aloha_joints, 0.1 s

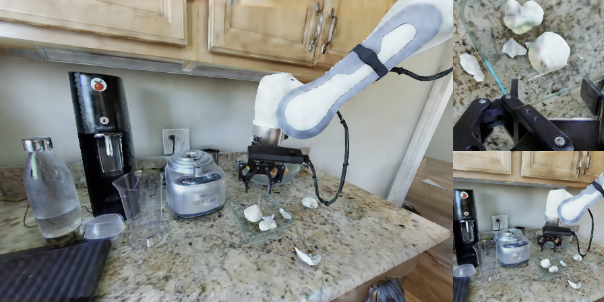R joints 18 33 13 -104 -12 140 62, 573 326 104, 3 -2 -100, 41 91 0, 69. Camera 187 621 389, 86 -39 -31, -40 -92 5
[0.315, 0.578, 0.227, -1.818, -0.209, 2.441, 1.077, 0.79]

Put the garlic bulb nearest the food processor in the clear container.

[0.224, 0.464, 0.240, -1.958, -0.140, 2.452, 1.052, 1.00]
